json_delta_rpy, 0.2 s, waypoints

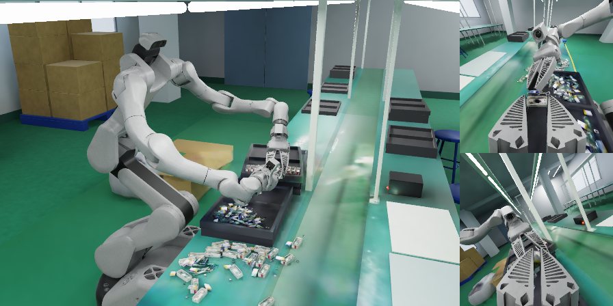R 544 58 211, 10 99 -11, 87 -14 -48, 15. L 535 81 184, 16 -78 -61, -98 -19 0, 56. Base. Camera 929 -1559 886, -33 88 -34, 94 35 0

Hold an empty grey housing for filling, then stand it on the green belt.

{"right": {"position": {"x": -0.5, "y": 6.0, "z": -0.7}, "rotation": {"roll": -0.1, "pitch": -0.1, "yaw": 0.3}, "grip": 0.00}, "left": {"rotation": {"roll": 0.1, "pitch": 0.0, "yaw": 0.0}, "grip": 0.36}, "base": {"forward": -0.1, "left": 0.0, "turn_left": 0.0}}
